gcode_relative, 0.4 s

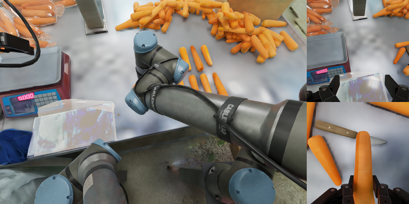R 432 20 90, 0 0 -100, -87 -49 0, 39. L 373 364 431, 47 1 -88, 0 -100 -1, 87. Camera 76 1 752, 39 -1 -92, -3 -100 0

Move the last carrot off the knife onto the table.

T1 G91 G1 X4.6 Y-49.9 Z69.9 A0.6 B0.7 C17.2 S0.0
T2 G91 G1 X0.0 Y0.0 Z0.0 A0.0 B0.0 C0.0 S87.2
